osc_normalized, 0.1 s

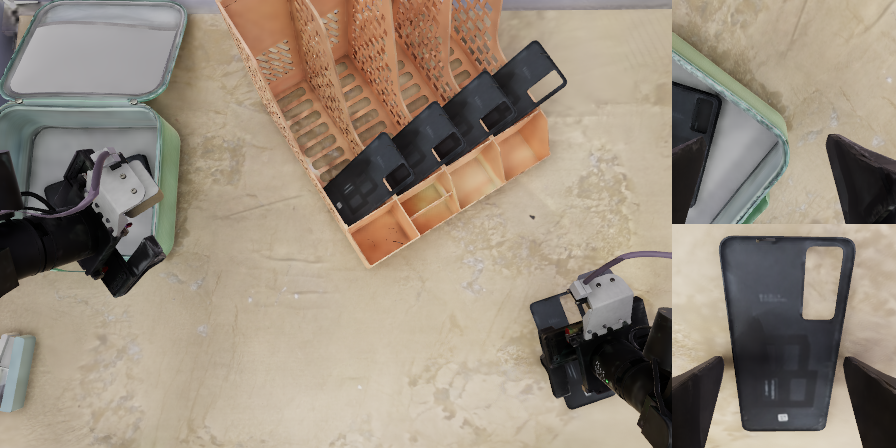R 205 -330 17, 36 10 -93, 32 -95 2, 88. L 373 267 136, 36 -46 -81, -80 -61 -1, 88. Camera 299 1 713, 13 2 -99, -1 -100 -2

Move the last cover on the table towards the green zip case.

[0.001, -0.001, -0.011, 0.003, 0.015, 0.007, -0.99, 0.000, 0.000, 0.000, 0.000, 0.000, 0.000, -1.00]
